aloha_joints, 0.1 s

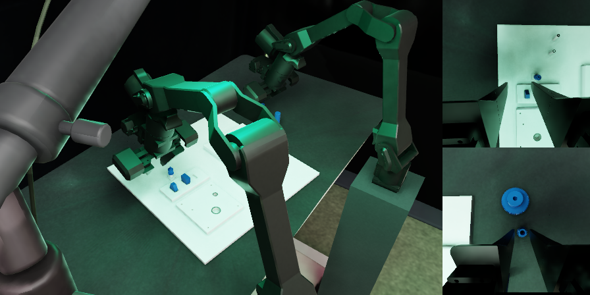R joints -11 106 68 -26 0 0, 419 -331 42, 42 -9 -90, -19 -98 0, 26. L joints -18 114 91 -48 -2 -8, 433 116 79, 32 -7 -95, -17 -98 1, 40. Camera -68 533 652, 46 -62 -63, -80 -60 0
[-0.308, 1.995, 1.583, -0.833, -0.032, -0.134, 0.46, -0.187, 1.852, 1.190, -0.459, 0.005, 0.006, 0.30]

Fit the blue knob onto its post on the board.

[-0.076, 1.778, 1.387, -0.805, 0.060, 0.088, 0.46, -0.187, 1.852, 1.190, -0.459, 0.005, 0.006, 0.30]
